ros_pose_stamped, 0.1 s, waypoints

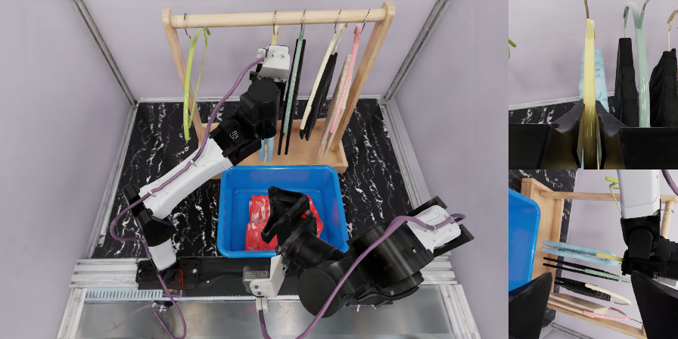R 32 -15 458, 61 70 -35, 33 18 93, 85. L 385 -17 471, 99 -12 5, -12 -99 -5, 11. Camera -165 22 957, 50 0 -87, -1 -100 -1
right_pose: {position: {x: 0.0319, y: -0.0152, z: 0.4584}, orientation: {x: 0.339, y: 0.750, z: 0.544, w: 0.164}}
right_gripper: {position: 0.0854}
left_pose: {position: {x: 0.3852, y: -0.0170, z: 0.4713}, orientation: {x: 0.687, y: -0.059, z: 0.724, w: 0.028}}
left_gripper: {position: 0.0108}

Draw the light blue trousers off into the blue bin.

right_pose: {position: {x: 0.0313, y: -0.0160, z: 0.4575}, orientation: {x: 0.340, y: 0.750, z: 0.543, w: 0.164}}
right_gripper: {position: 0.0857}
left_pose: {position: {x: 0.3920, y: -0.0174, z: 0.4709}, orientation: {x: 0.682, y: -0.048, z: 0.729, w: 0.042}}
left_gripper: {position: 0.0000}
